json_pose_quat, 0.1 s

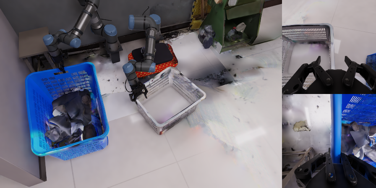R 310 -727 358, 17 5 -98, 98 -11 17, 26. L 799 -214 303, 50 16 -85, 25 -97 -3, 87. Camera 1612 -508 1650, -54 19 -82, 35 94 -1
{"right": {"position": [0.310, -0.727, 0.358], "rotation": [0.039, 0.741, 0.665, 0.083], "gripper": 0.026}, "left": {"position": [0.799, -0.214, 0.303], "rotation": [0.050, -0.955, -0.118, -0.268], "gripper": 0.087}}

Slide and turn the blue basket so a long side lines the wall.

{"right": {"position": [0.311, -0.734, 0.359], "rotation": [0.039, 0.738, 0.668, 0.083], "gripper": 0.000}, "left": {"rotation": [0.049, -0.955, -0.119, -0.268]}}
